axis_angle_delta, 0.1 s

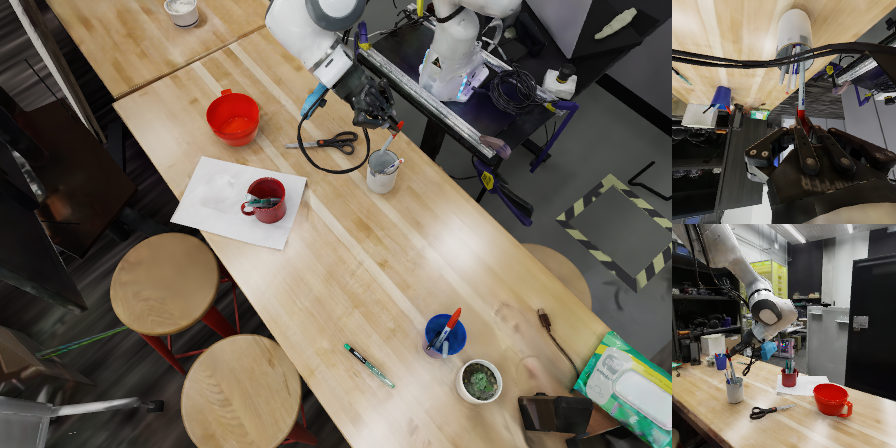R 387 150 219, -30 76 -58, -93 -36 1, 12. Camera 886 531 962, -30 -34 -89, -75 66 0

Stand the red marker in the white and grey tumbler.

position: 0.2 0.2 -2.8; rotation: 0.69 -0.01 0.73 0.1; gripper: 0.0
